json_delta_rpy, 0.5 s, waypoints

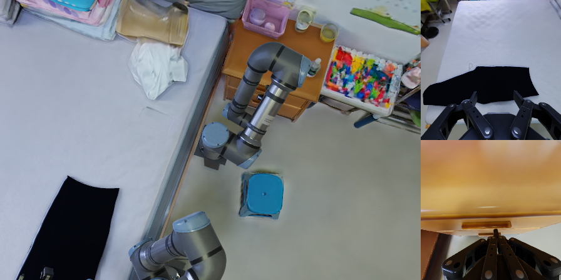R -186 -715 -124, -1 -57 -82, -100 0 0, 0. L 382 410 416, 48 0 -88, -1 -100 0, 88. Camera -100 10 1718, 7 -21 -98, -94 -33 0

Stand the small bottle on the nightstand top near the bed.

{"right": {"position": {"x": -1.1, "y": 30.0, "z": 48.5}, "rotation": {"roll": 0.9, "pitch": -0.1, "yaw": 0.6}, "grip": 0.61}}
